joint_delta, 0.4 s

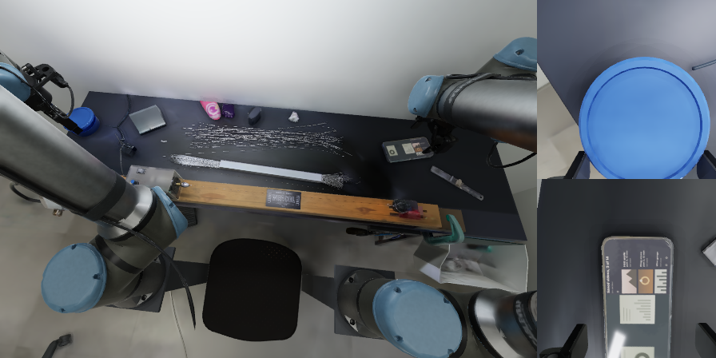R joints -95 -104 -118 -48 92 69, 479 -481 65, 0 0 -100, -97 -26 0, 87. L joints -37 -112 -112 -46 92 82, 426 661 40, 0 0 -100, -48 -88 0, 86. Camera 49 -38 671, 38 3 -93, 10 -99 1

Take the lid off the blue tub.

R500500500500500500501 L500520474507500485484
